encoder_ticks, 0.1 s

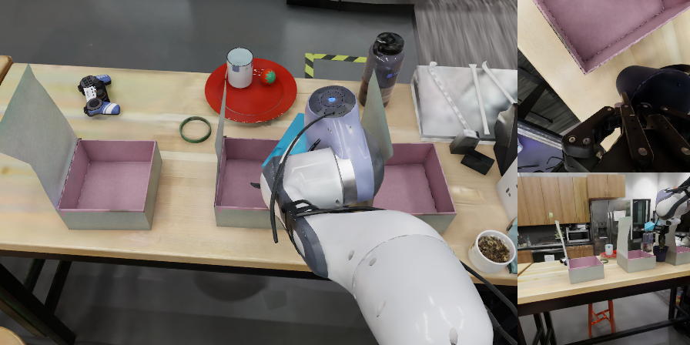R joints -16 -18 2 -136 -9 127 133, 466 -137 113, 11 -16 -98, 60 -78 19, 8. Camera 5 175 941, 55 -19 -81, -32 -95 0
1866,1844,2075,495,1946,3498,3567,8

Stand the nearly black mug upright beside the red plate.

1871,1821,2070,499,1964,3473,3555,0
